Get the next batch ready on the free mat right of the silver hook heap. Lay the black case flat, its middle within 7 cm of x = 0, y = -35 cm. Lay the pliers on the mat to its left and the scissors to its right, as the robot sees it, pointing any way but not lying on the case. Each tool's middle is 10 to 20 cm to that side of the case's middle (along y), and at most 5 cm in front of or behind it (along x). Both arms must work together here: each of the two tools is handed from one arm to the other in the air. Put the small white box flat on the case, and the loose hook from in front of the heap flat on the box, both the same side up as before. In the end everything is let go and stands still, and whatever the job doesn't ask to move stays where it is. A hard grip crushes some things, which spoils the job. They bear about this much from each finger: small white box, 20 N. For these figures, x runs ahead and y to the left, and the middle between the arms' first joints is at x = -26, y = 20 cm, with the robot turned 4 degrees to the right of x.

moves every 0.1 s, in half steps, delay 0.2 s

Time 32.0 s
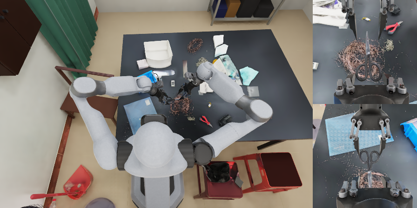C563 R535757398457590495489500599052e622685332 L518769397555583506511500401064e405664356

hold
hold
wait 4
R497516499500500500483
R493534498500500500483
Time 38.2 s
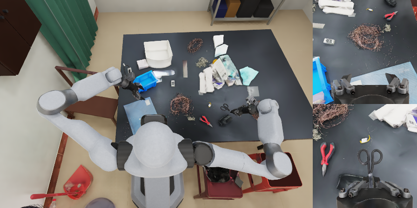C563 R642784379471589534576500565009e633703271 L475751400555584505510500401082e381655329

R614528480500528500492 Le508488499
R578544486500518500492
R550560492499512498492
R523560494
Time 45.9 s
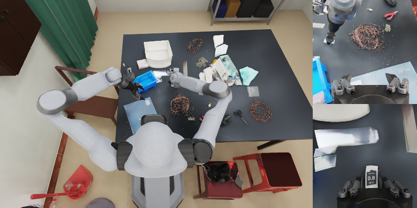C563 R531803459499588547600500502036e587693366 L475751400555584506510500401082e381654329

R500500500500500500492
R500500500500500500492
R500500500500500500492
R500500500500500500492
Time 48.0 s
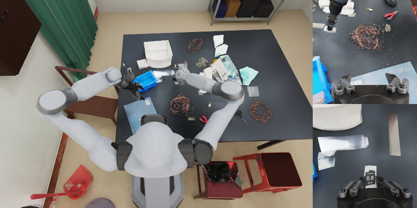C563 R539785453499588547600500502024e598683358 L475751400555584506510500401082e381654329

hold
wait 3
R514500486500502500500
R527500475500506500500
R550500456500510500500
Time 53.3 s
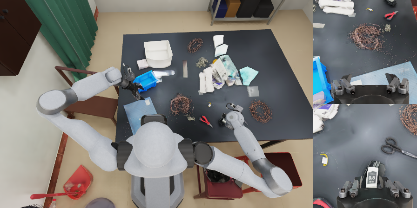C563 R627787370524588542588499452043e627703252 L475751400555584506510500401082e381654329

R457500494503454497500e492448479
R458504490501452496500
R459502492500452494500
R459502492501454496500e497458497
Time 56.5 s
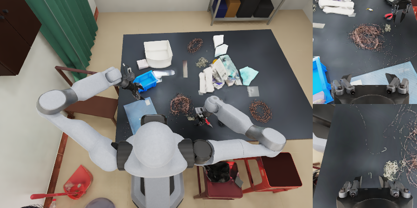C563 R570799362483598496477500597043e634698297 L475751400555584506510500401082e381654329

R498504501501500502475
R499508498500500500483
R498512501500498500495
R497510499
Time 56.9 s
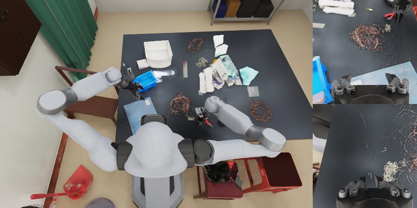C563 R570799362483598496476500597019e634698297 L475751400555584506510500401082e381654329

R498510501
R499510503
R500512500
R500512500
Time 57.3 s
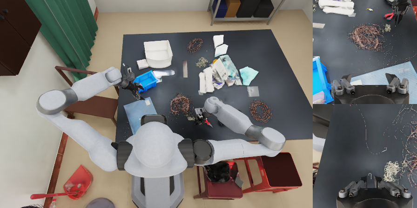C563 R570802362483598496476500597017e634698298 L475751400555584506510500401082e381654329

R498512501
R499508503
R501506502e500490506
R500504500e499490504
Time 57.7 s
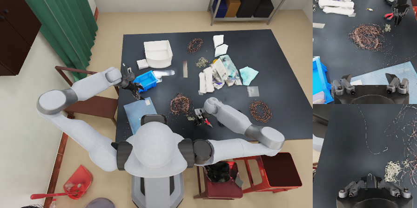C563 R570803362483598496476500597017e634698299 L475751400555584506510500401082e381654329

R499502503
R497502503
R499502503
R499502503
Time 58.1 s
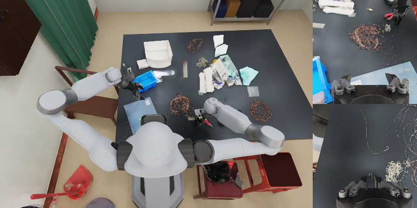C563 R570805362483598495476500597017e634697300 L475751400555584506510500401082e381654329

R499504503
R498504501
R500500500
hold
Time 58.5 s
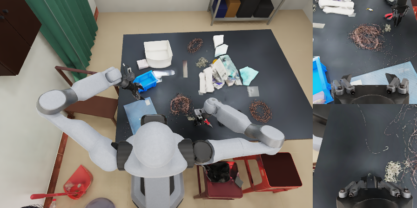C563 R570805362483598496476500597017e634697300 L475751400555584506510500401082e381654329

hold
hold
R500502500
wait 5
R500504500500500500495
R500504500500500500495
R502504499500500500495
R502504499500500500495
R502504499499500498495
R502504499499500498495
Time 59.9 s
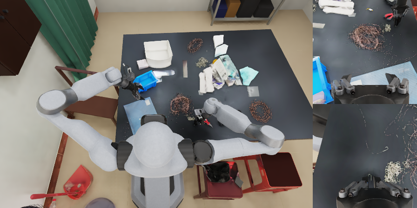C563 R570805362482598496475500597010e634697300 L475751400555584506510500401082e381654329

R502502499500500500495
hold
hold
hold
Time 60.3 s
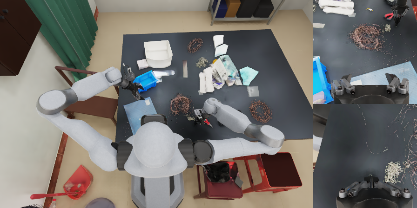C563 R570805362482598496475500597005e634697300 L475751400555584506510500401082e381654329

R502502499499502498508
R502490499
R502478499
R508456504
R515442507
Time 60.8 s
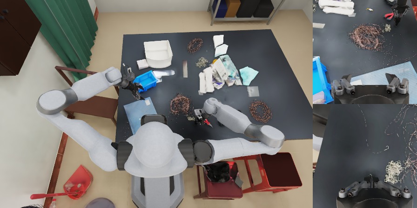C563 R571804361483598495476501597005e634697299 L475751400555584506510500401082e381654329

R521450510
R522464509
R517478506
R511484507
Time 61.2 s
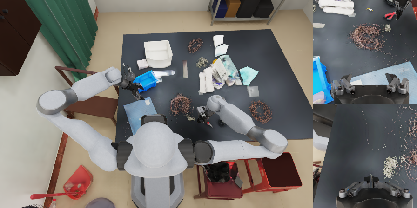C563 R575795362483598495476501597005e634697294 L475751400555584506510500401082e381654329

R506490504
R501494504
R501496502
hold
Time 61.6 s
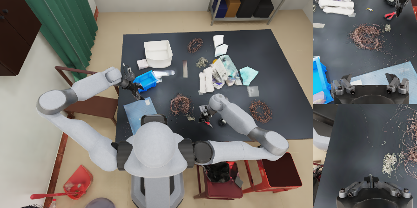C563 R576793362483598495476500597005e635697293 L475751400555584506510500401082e381654329

R499496503
R499496503
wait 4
R515498501501506502500
R531496504501514502500
R559494510500528500500
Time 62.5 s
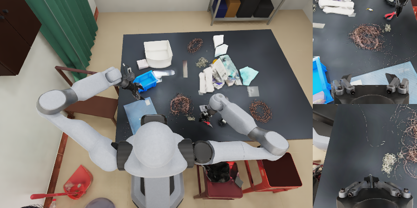C563 R577793363482598496477500597005e635697291 L475751400555584506510500401082e381654329

R575492513500536500500
R597492516500544500500
R608490516500548500500
R613488518499550498500
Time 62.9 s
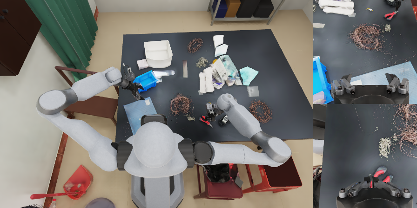C563 R589792365482598499497500600005e635698285 L475751400555584506510500401082e381654329

R611488519499550498500
R604488517500548500500
R598490513500546500500
R585498512502538499500
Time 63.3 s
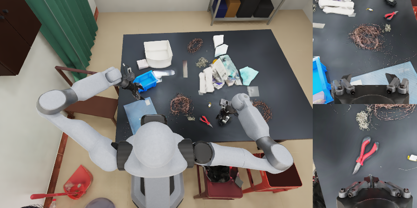C563 R613789369483598506536501593005e634699277 L475751400555584506510500401082e381654329

R574504511502532499500
R551522507500522500500
R533536503500512500500
R514536497
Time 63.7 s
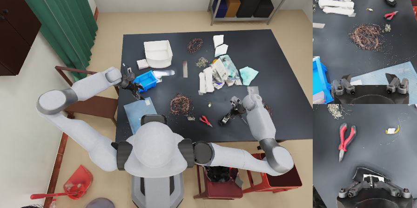C563 R628790371485598511556500583005e634699276 L475751400555584506510500401082e381654329

R507528495
R501518497e501488508
R501512497e500488506
R504506499
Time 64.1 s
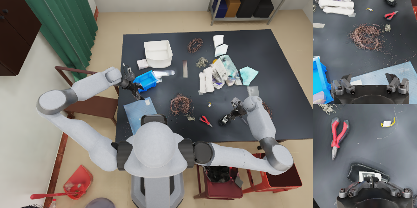C563 R629795371485598511558500582005e634698277 L475751400555584506510500401082e381654329

R504504499
hold
hold
hold
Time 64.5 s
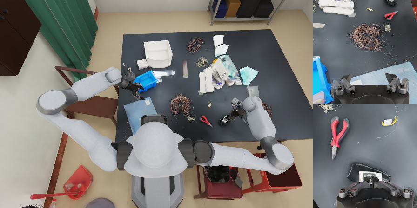C563 R629796371485598510558500582005e634697278 L475751400555584506510500401082e381654329

R502500499500502500514
R500498500500502500514
R500498500500500500510
hold
R500496500
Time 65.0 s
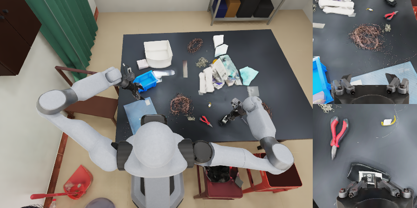C563 R630796371485598511558500581017e634697278 L475751400555584506510500401082e381654329

R500494500
R503482497
R505470496
R508450497
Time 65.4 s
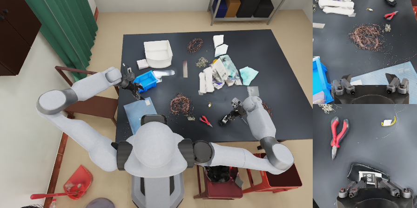C563 R630795371485598510558500582018e634697277 L475751400555584506510500401082e381654329

R507434495
R509428497
R509428497
R508440497
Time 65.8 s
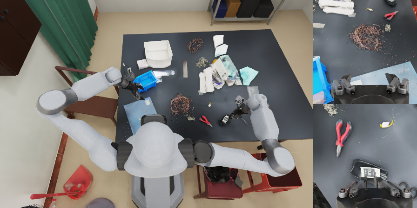C563 R632784369485598510558501581018e634698274 L475751400555584506510500401082e381654329

R506452500
R504468499e499486498
R503480497
R503492497
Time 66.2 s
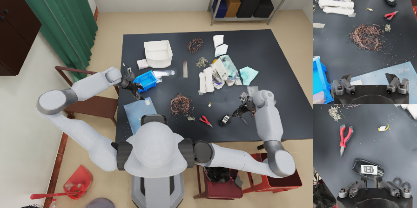C563 R633773369485598511558500582018e633698272 L475751400555584506510500401082e381654329

hold
hold
hold
hold
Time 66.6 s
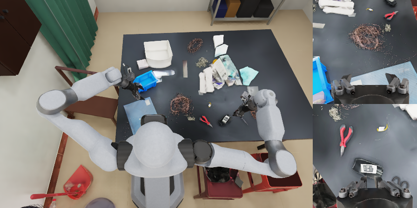C563 R634771369485598511558500581018e633696272 L475751400555584506510500401082e381654329

hold
hold
hold
hold
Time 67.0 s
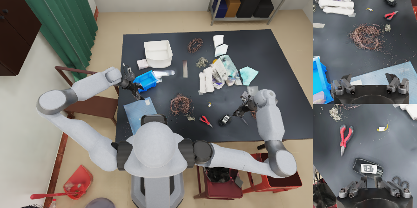C563 R633771368485598511558500581018e633696272 L475751400555584506510500401082e381654329

hold
hold
hold
hold
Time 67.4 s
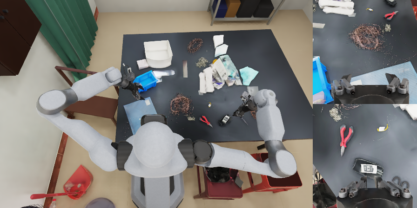C563 R633771368485598511558500581018e633696272 L475751400555584506510500401082e381654329

hold
hold
hold
hold
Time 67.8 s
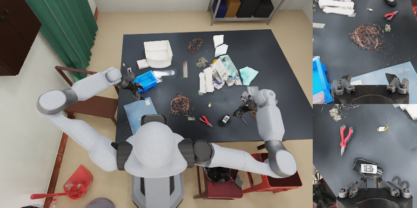C563 R633771368485598511558500581018e633696272 L475751400555584506510500401082e381654329

done
